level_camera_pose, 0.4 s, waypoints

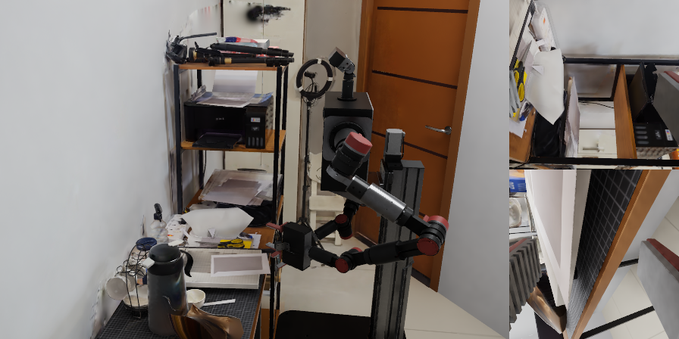R 86 959 1626, -85 43 -30, 40 90 15, 49. L 54 803 1529, -76 -1 65, 1 -100 0, 70. Camera 1005, 0 34 94, 100 0 0
R522740657415543470540590515049 L514701632424499565501400500070

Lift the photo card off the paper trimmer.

R512742653415543469540590515027 L513700633424499565501400500070
